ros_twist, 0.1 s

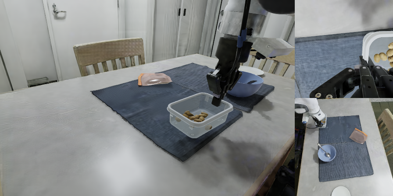R 391 79 85, 0 8 -100, 5 100 8, 5. Camera 186 514 314, 67 -59 -46, -64 -77 5

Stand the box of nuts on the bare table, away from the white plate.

twist: {linear: {x: 0.005, y: 0.116, z: 0.001}, angular: {x: 0.00, y: 0.00, z: 0.00}}
gripper: {position: 0.000}
